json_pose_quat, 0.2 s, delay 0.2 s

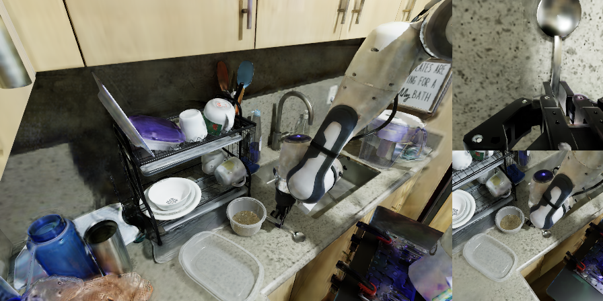R 432 67 17, 1 9 -100, 2 100 9, 11. Camera 212 598 659, 57 -64 -52, -75 -66 -1
{"arm": {"position": [0.432, 0.067, 0.017], "rotation": [0.003, 0.009, 0.999, 0.044], "gripper": 0.011}}

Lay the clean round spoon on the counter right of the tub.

{"arm": {"position": [0.432, 0.068, 0.020], "rotation": [-0.001, 0.009, 0.999, 0.042], "gripper": 0.027}}
